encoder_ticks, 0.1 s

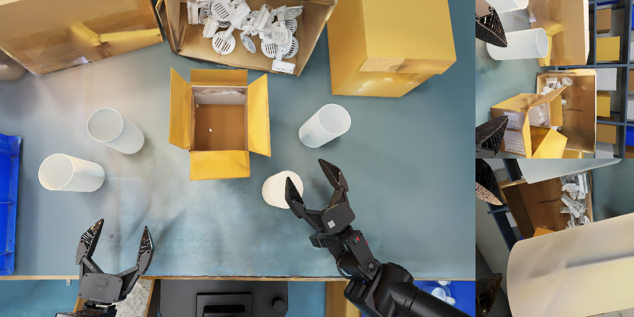R joints 0 -73 58 -118 134 44 22, 400 -181 217, 88 47 2, -47 86 20, 92. L joints 72 7 7 -150 9 -4 -6, 278 221 219, 96 -16 -22, -16 -99 2, 92. Camera 308 1 871, 16 -5 -99, 0 -100 5
2051,1221,2711,707,3573,2553,2300,92,2870,2124,2128,343,2150,2006,1976,92

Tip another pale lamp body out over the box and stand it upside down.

2047,1193,2715,744,3429,2599,2161,92,2870,2124,2128,343,2150,2006,1976,92
